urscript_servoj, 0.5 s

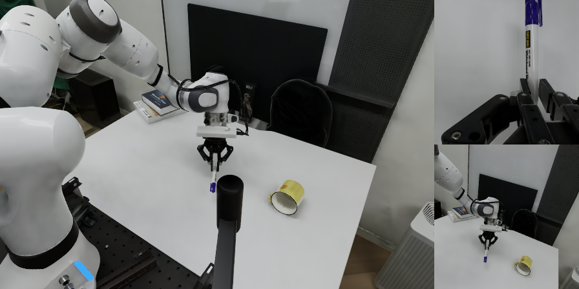R joints 40 68 -42 -93 41 124 -48, 570 -10 87, -30 -17 -94, -50 87 0, 15. Camera -97 -462 809, 66 44 -60, 55 -83 0
servoj([0.6937, 1.1881, -0.7245, -1.6276, 0.7203, 2.1642, -0.8450])
rq_move(210)

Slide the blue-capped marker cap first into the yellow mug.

servoj([0.6561, 1.1863, -0.7185, -1.6328, 0.7697, 2.1510, -0.7726])
rq_move(255)
